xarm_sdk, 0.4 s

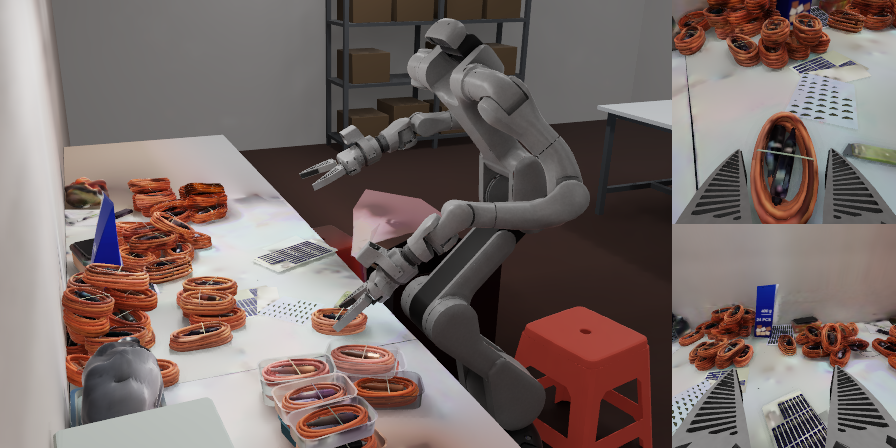R 335 -259 264, 93 0 -38, -1 -100 -1, 119. L 399 202 36, 62 -32 -72, -46 -89 0, 108. Camera 965 1756 893, -31 -89 -34, -94 33 0
right.set_servo_cartesian([335.5, -258.8, 264.2, -178.5, -67.8, -1.8])
right.set_gripper_position(844)
left.set_servo_cartesian([398.9, 201.9, 36.2, -179.8, -44.1, -27.4])
left.set_gripper_position(763)

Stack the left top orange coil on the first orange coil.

right.set_gripper_position(842)
left.set_servo_cartesian([409.4, 200.0, 94.9, -179.6, -44.2, -27.4])
left.set_gripper_position(765)
